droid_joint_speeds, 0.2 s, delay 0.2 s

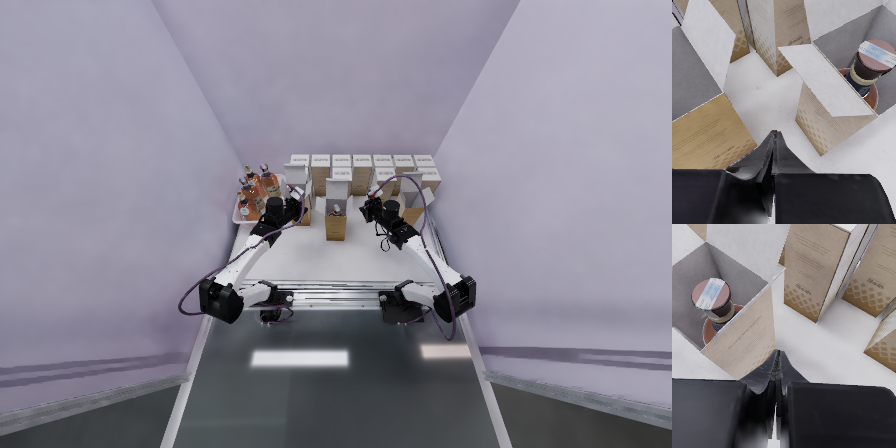R joints 26 67 55 -5 -8 -2, 339 -113 273, 80 54 -27, 56 -83 0, 0. L joints -19 66 54 -7 16 4, 345 139 260, 77 -56 -30, -58 -81 2, 0. Camera -165 11 956, 53 -1 -85, 0 -100 1

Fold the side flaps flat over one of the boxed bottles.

[0.33, 0.22, 0.34, -0.11, 0.30, 0.09, 1.00, -0.33, 0.16, 0.28, -0.08, -0.31, -0.09, 1.00]
